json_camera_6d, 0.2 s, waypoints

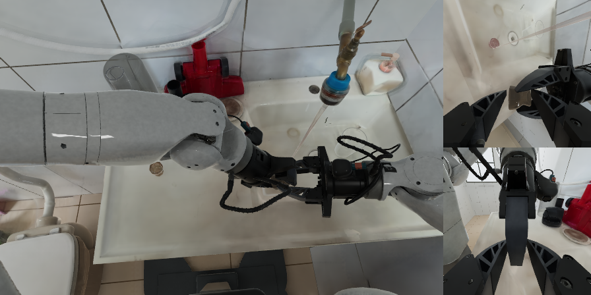R 133 74 545, -95 4 30, 10 -90 43, 31. L 134 79 550, 66 39 64, 74 -22 -63, 56. Camera 629, 0 -44 -90
{"right": {"position": [0.133, 0.074, 0.545], "rotation": [-0.287, -0.443, -0.850, 0.099, -0.896, 0.433], "gripper": 0.031}, "left": {"position": [0.134, 0.079, 0.550], "rotation": [0.108, -0.893, 0.437, 0.744, -0.220, -0.631], "gripper": 0.056}}

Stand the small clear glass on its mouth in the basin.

{"right": {"position": [0.133, 0.074, 0.545], "rotation": [-0.286, -0.442, -0.850, 0.099, -0.896, 0.433], "gripper": 0.024}, "left": {"position": [0.110, 0.065, 0.527], "rotation": [0.106, -0.893, 0.437, 0.742, -0.222, -0.632], "gripper": 0.056}}
